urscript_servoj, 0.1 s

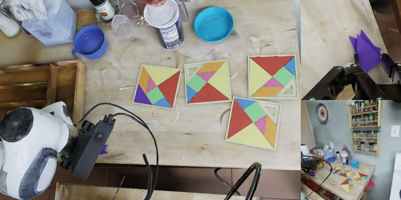R joints 149 40 -93 -167 74 139 -80, 247 179 28, 1 2 -100, -91 41 0, 41. Camera 144 -205 856, 28 24 -93, 7 -97 -23
servoj([2.5973, 0.6964, -1.6248, -2.9135, 1.2938, 2.4231, -1.3958])
rq_move(136)

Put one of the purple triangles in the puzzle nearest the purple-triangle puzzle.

servoj([2.5229, 0.7365, -1.6701, -2.9035, 1.2302, 2.3700, -1.3514])
rq_move(165)
